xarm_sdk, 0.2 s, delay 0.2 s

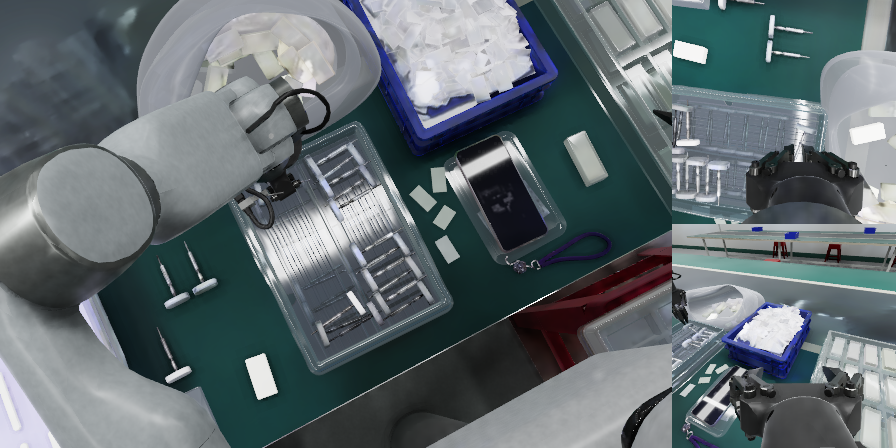R 300 -449 216, 75 34 -57, 41 -91 0, 89. L 455 49 78, 0 0 -100, 99 12 0, 14. Camera 170 102 1144, 18 -9 -98, -46 -89 0
right.set_servo_cartesian([300.1, -448.8, 216.0, -179.6, -55.1, 23.7])
right.set_gripper_position(850)
left.set_servo_cartesian([454.7, 49.4, 77.8, 179.9, 0.0, 96.6])
left.set_gripper_position(132)

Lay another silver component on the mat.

left.set_servo_cartesian([455.7, 44.9, 73.8, 179.9, -0.1, 86.6])
left.set_gripper_position(138)
